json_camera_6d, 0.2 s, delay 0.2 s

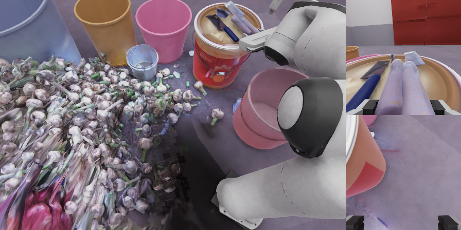R 483 -512 839, -6 34 94, 60 -74 31, 78. L 336 -348 765, -42 -63 65, 90 -37 22, 50. Camera 900, -1 -43 -90
{"right": {"position": [0.483, -0.512, 0.839], "rotation": [-0.797, -0.582, 0.160, 0.600, -0.736, 0.312], "gripper": 0.078}, "left": {"position": [0.336, -0.348, 0.765], "rotation": [-0.105, -0.683, -0.723, 0.902, -0.372, 0.220], "gripper": 0.050}}

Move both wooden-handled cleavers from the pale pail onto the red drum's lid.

{"right": {"position": [0.483, -0.512, 0.839], "rotation": [-0.797, -0.582, 0.160, 0.600, -0.736, 0.312], "gripper": 0.078}, "left": {"position": [0.330, -0.344, 0.755], "rotation": [-0.084, -0.644, -0.761, 0.900, -0.377, 0.219], "gripper": 0.009}}
